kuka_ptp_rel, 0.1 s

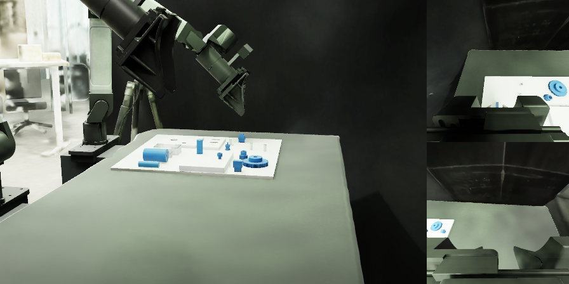R joints 1 71 70 -40 0 -1, 336 -243 236, 75 2 -66, 3 -100 1, 73. L joints 24 92 59 -12 15 18, 384 383 99, 72 4 -70, 1 -100 -4, 25. Camera 558 -1025 333, -17 96 -22, 98 18 0

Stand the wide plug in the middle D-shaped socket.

L: PTP_REL {A1 0.07, A2 0.40, A3 0.10, A4 0.07, A5 -0.04, A6 0.20}
L: GRIP(25.0)
